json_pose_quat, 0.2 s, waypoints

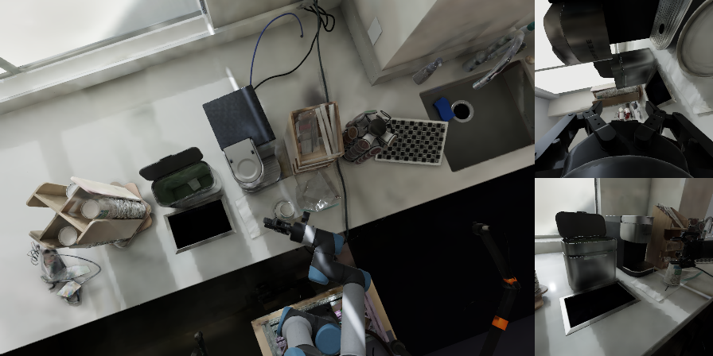R 515 74 200, 60 79 -10, -20 3 -98, 85. Camera 534 61 1531, 11 -4 -99, -35 -93 0
{"arm": {"position": [0.515, 0.074, 0.200], "rotation": [0.652, -0.678, 0.301, -0.157], "gripper": 0.085}}

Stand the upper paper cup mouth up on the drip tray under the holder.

{"arm": {"position": [0.513, 0.040, 0.212], "rotation": [0.729, -0.542, 0.399, -0.121]}}
